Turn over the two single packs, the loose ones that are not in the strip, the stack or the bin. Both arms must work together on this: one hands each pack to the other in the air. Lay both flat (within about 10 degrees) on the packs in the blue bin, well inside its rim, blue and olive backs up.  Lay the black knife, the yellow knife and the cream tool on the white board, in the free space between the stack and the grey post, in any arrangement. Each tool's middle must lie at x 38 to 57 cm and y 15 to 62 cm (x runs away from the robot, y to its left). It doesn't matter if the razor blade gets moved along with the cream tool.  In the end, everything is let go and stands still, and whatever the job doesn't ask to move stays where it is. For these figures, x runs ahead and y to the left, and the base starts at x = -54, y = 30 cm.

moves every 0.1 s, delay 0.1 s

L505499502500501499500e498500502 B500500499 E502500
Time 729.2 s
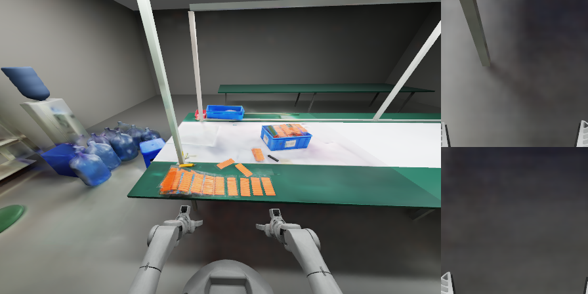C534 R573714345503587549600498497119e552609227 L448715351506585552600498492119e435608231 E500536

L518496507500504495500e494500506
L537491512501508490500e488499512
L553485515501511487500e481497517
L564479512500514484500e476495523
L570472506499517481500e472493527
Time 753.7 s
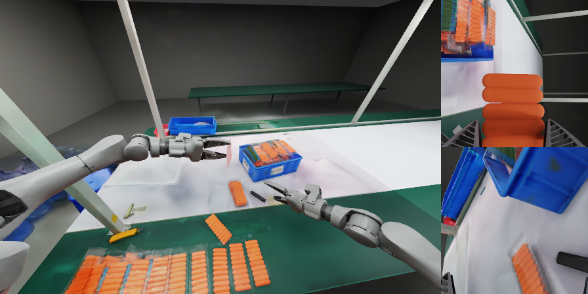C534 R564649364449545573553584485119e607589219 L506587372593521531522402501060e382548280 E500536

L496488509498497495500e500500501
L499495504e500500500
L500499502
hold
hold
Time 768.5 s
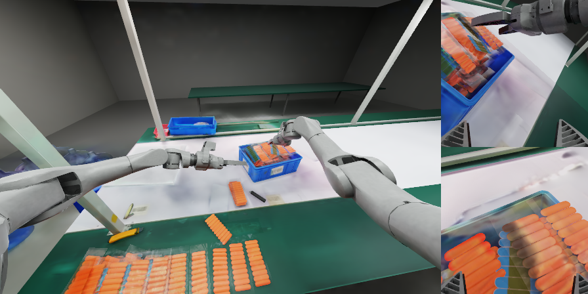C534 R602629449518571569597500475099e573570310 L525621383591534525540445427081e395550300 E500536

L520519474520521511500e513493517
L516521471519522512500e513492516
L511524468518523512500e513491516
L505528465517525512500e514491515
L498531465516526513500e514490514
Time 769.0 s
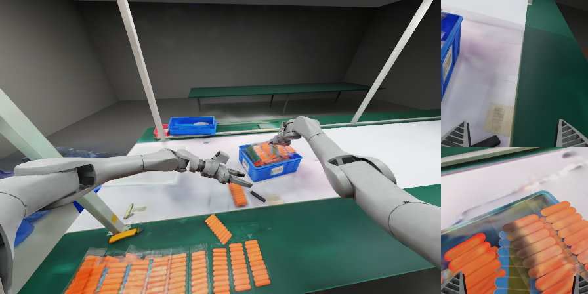C534 R602629449518571569597500475099e573570310 L532635366588548502513480403081e402547308 E500536

L491533465515525513500e513490513
L483534467514525514500e512489512
L476534471513525514500e512489511
L470534475511524514500e512490511
L465533479510523514500e511490510
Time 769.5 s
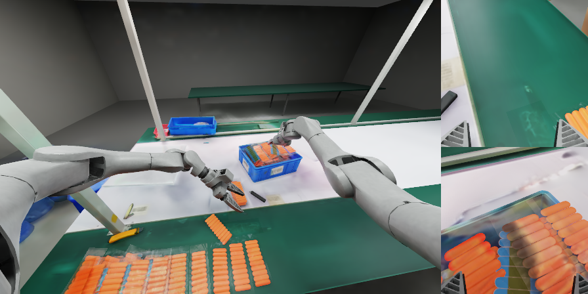C534 R602629449518571569597500475099e573570310 L524654347569570480470502405081e408543313 E500536

L462530483509522514500e510490509
L460526488508520514500e509490508
L459523492507518514500e508491506
L460520496506516512500e507491506
L463516498505514511500e506492505
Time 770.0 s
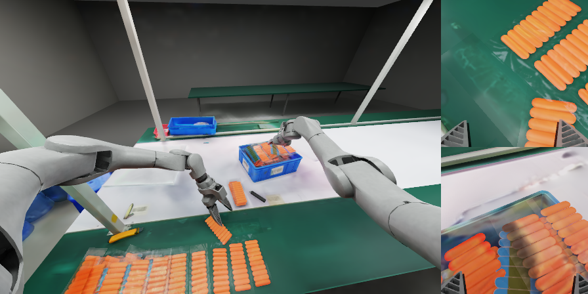C534 R602629449518571569597500475099e573570310 L503670338539587471437503422081e413539317 E500536

L467511501505512509500e505493504
L474508501504509507500e503494503
L481505502502506506500e503496502
L489502502501504504500e502498502
L495501502e501498501
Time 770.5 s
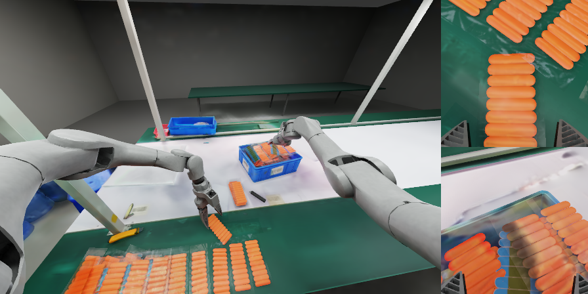C534 R602629449518571569597500475099e573570310 L489676337522593471425498434081e415537318 E500536

L499500502
L499500502
L500500502
L499500502
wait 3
L501506502500500500493
L501512503500500499493
L501516501
L501516500
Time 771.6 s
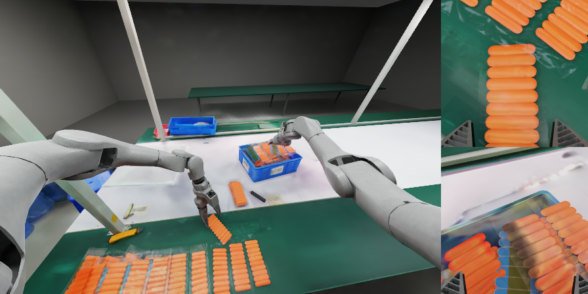C534 R602629449518571569597500475099e573570310 L488679339522593472424498435073e417539319 E500536

L502514500
L502511500
L502509499
L502508498
L502507498
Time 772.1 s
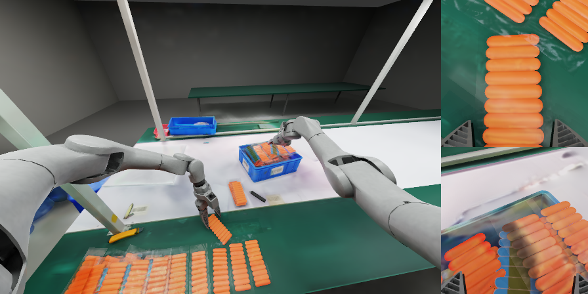C534 R602629449518571569597500475099e573570310 L489684340522593472424498435073e420542319 E500536

L502506498
L501504498
L501504499
L501503499
L501502498
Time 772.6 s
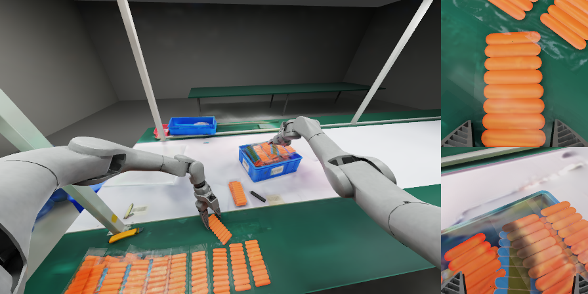C534 R602629449518571569597500475099e573570310 L489686340522593472424498435073e420543319 E500536

L501501499501500500481
L501501499501500500481
L500500500500500500490 B500500500
L500500500500500500495
L500500500500500500495
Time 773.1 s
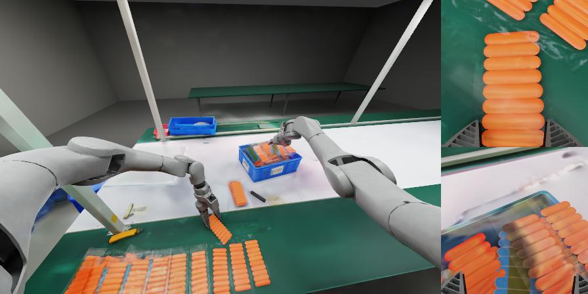C534 R602629449518571569597500475099e573570310 L489686339522594472424498435060e420543319 E500536

L500500500500500500495
L500500500500500500505
L501496498
L501491497499499501500
L500487499
L500485499
L500484500
L501490500
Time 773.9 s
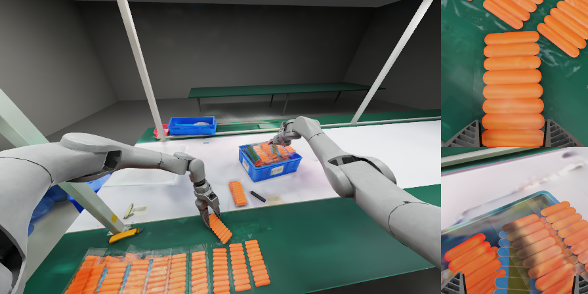C534 R602629449518571569597500475099e573570310 L489681339521594472424497435060e418540319 E500536

L501496501
hold
hold
hold
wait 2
L501500500500499499500e499501500
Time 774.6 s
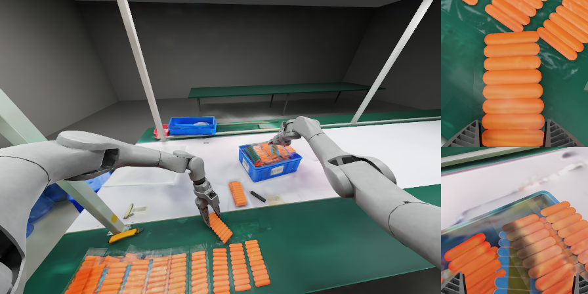C534 R602629449518571569597500475099e573570310 L489679339521594472425497434060e417539319 E500536

L503499500498496499500e498502499
L507499501497492498500e497504499
L509500500495487497500e496506498
L511499500493483496500e494508496
L512498502491479496500e493510495
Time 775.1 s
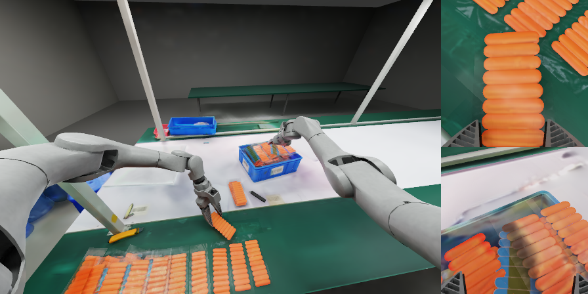C534 R602629449518571569597500475099e573570310 L493677340529591470434496425060e416540318 E500536

L511499502488476496500e493512495
L510499502486474496500e492514494
L509498503485472495500e491514492
L507497501482471495500e489514491
L506495503480470495500e489515490
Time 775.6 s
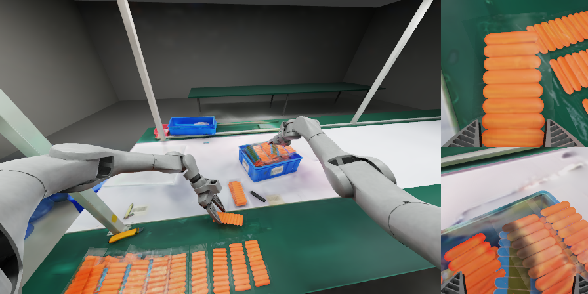C534 R602629449518571569597500475099e573570310 L499673342551580468472480406060e412545315 E500536

L504495502478469495500e489515489
L502494501476469494500e488514488
L500491502475469493500e487514487
L499488503474470492500e487513486
L497486503474472492500e487513486
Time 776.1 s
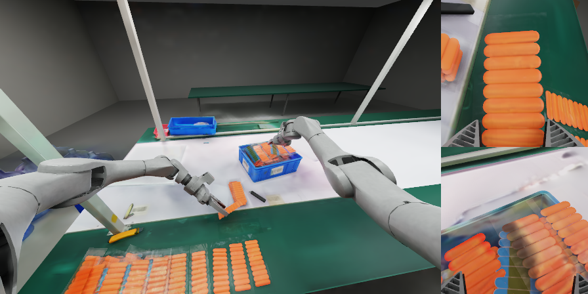C534 R602629449518571569597500475099e573570310 L503666345576559474517443420060e407551310 E500536

L496483505473473491500e488512486
L495479506473475489500e488512486
L493476508474477488500e488511485
L491474509475479487500e488510485
L488472511477480487500e489508485
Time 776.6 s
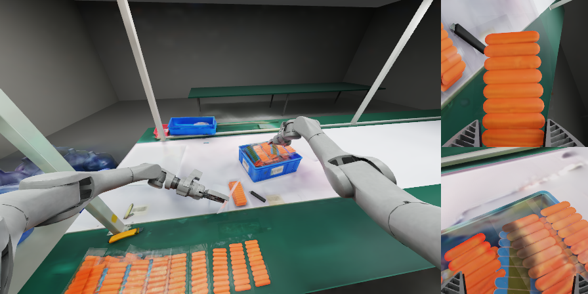C534 R602629449518571569597500475099e573570310 L503651350594533491528410466059e401556303 E500536

L486470513479482486500e489507486
L483469514481485486500e491506487
L482470514483487486500e492506488
L482471513486488487500e492505488
L482474512488490488500e492504489
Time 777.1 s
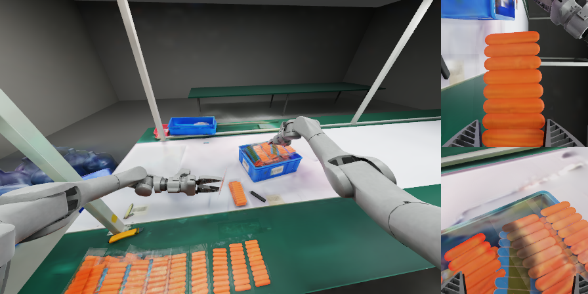C534 R602629449518571569597500475099e573570310 L497629360599505514505400506059e396559297 E500536

L483478510490492490500e494503491
L485483508492493492500e495502493
L488489505495495494500e496502495
L493495502497498497500e499502498
L497499500e500502499
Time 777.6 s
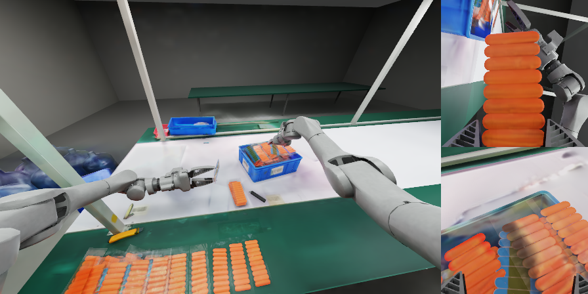C534 R602629449518571569597500475099e573570310 L492619364597495524491402516059e393559294 E500536

L500503499
L500504498
L500504498
L500504498
L500503499
L500503499
L500502499
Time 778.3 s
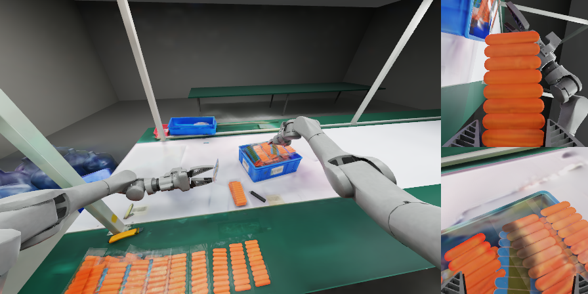C534 R602629449518571569597500475099e573570310 L491619364597495525490402517059e393560293 E500536

hold
hold
R497501501e500501500
R488501503502499503500e502506496
R475500507506497506500e504515490
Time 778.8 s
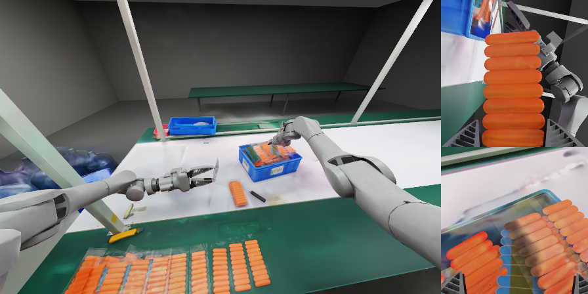C534 R601629450516571569597501475099e573571309 L491619364597495525490402518059e393560293 E500536

R462503506509495509500e507525483
R449507501510494513500e510531476
R438507494510493516500e512534471
R429504485510492519500e513536465
R422502473509492522500e514537459
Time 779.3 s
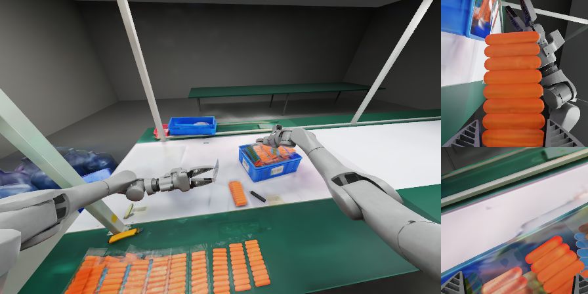C534 R575628452494558581596527488099e577582299 L491619364597495525490402518059e393560293 E500536

R417501460508492524500e516536453
R416499447506492526500e516534448
R420497436502493529500e516530445
R426497428499495530500e516525443
R434496422496496530500e517520441
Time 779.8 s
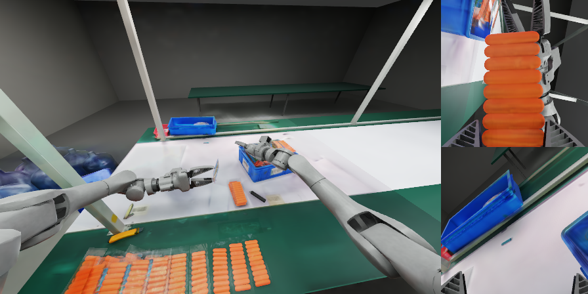C534 R532624431460536584572569505099e584597276 L491619364597495525490402517059e393560293 E500536

R444496420492497530500e516515442
R454498422489499529500e515510445
R462500426487500526500e514505448
R471502433487501523500e513502453
R478504441487501520500e511499459
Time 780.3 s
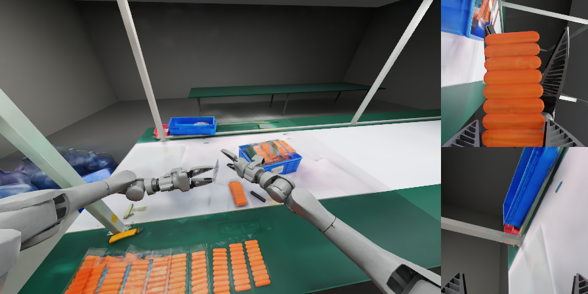C534 R503620395442521579529596495099e590603251 L491619364597495525490402517059e393560293 E500536

R485506452487501516500e509498467
R490506464490501511500e506497476
R494505477494501506500e504498485
R498505489497500502500e502499493
R499504496
